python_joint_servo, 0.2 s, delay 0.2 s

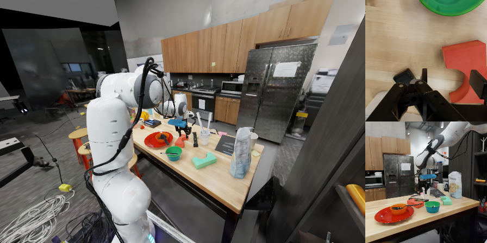R joints -9 9 15 -120 -4 130 14, 568 57 105, 0 -1 -100, 10 100 -1, 62. Camera -127 -332 614, 79 44 -43, 46 -88 -6
arm.servo_j([-0.154, 0.152, 0.265, -2.096, -0.068, 2.274, 0.244])
arm.gripper.move(0.062)

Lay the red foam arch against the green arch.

arm.servo_j([-0.097, 0.350, 0.318, -1.849, -0.124, 2.205, 0.152])
